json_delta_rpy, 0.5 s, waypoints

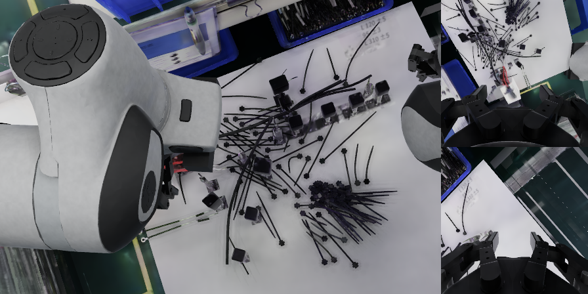R 505 -143 109, 15 2 -99, -34 -94 -7, 51. L 330 229 312, 0 1 -100, -100 4 0, 85. Camera 174 49 955, 25 18 -95, 5 -98 -17

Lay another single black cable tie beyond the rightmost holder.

{"right": {"position": {"x": -0.5, "y": 0.2, "z": 1.0}, "rotation": {"roll": 0.5, "pitch": 0.8, "yaw": 0.3}}}
